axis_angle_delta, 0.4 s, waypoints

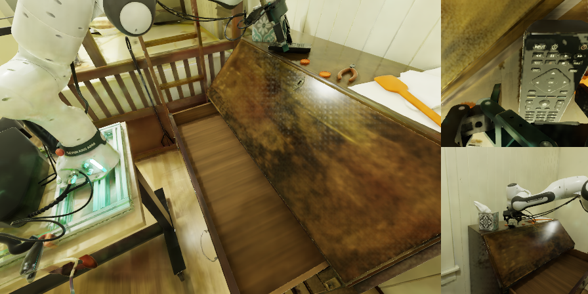R 834 -39 275, 29 -35 -89, 76 66 -1, 82. Camera 261 -635 536, 25 65 -72, 89 -44 -9

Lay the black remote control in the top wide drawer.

position: 0.7 0.2 -0.3; rotation: -0.02 -0.93 -0.38 1.3; gripper: 4.2
